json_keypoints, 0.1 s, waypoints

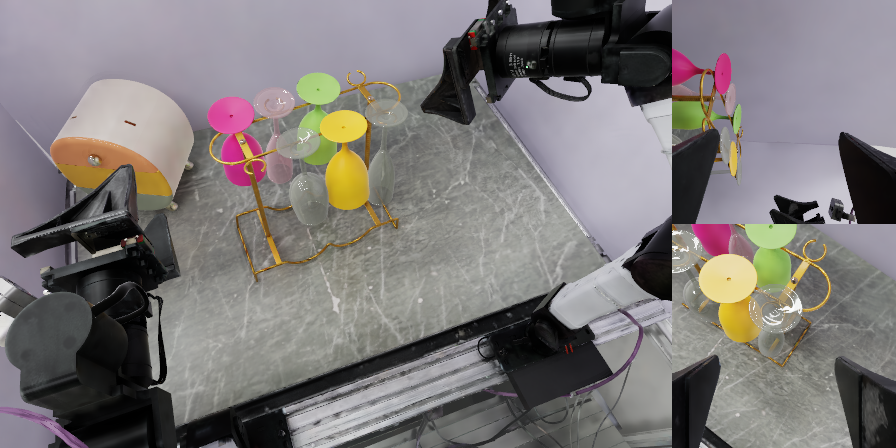R 301 -140 448, 72 51 -47, 59 -80 5, 91. L 227 273 450, 100 1 -1, 1 1 100, 91. Camera -85 147 833, 49 -16 -86, -32 -95 0
{"right": {"points": [213.8, -201.2, 504.2, 267.8, -95.9, 445.3, 333.7, -184.7, 451.1]}, "left": {"points": [107.5, 271.4, 451.2, 228.2, 273.4, 505.0, 226.7, 272.8, 394.2]}}

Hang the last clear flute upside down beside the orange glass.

{"right": {"points": [213.1, -202.6, 499.8, 266.9, -99.5, 436.7, 331.9, -190.0, 443.0]}, "left": {"points": [107.5, 271.7, 450.8, 227.9, 273.1, 505.4, 227.0, 272.6, 394.2]}}
